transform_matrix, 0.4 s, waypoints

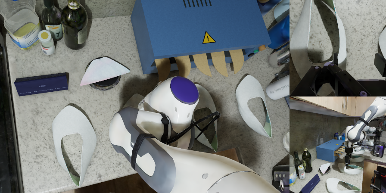R 439 47 111, -7 16 -98, -13 98 17, 64. Camera 301 203 953, 27 -23 -94, -6 -97 22
matrix: -0.988 -0.134 -0.070 0.439 -0.144 0.977 0.159 0.047 0.047 0.167 -0.985 0.111; gripper: 0.064

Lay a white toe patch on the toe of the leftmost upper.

matrix: -0.899 0.427 -0.097 0.546 0.414 0.901 0.130 0.128 0.143 0.077 -0.987 0.095
